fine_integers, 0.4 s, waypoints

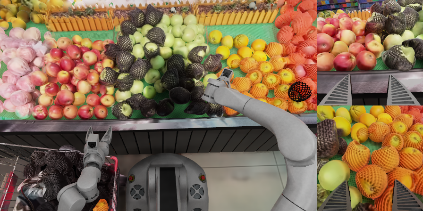R 705 -291 47, 51 -39 -77, -51 -85 10, 99. L 512 326 8, 88 8 -47, 5 -99 -9, 81. Camera 74 31 1016, 49 2 -87, 0 -100 -2
70467,-29097,4655,26362,-6733,9061,9875,51242,32597,802,-26082,51,-15624,8098

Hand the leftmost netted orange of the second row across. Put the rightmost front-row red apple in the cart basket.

70472,-29095,4656,26360,-6738,9073,9819,56607,32927,1024,-24903,-1151,-15506,7899
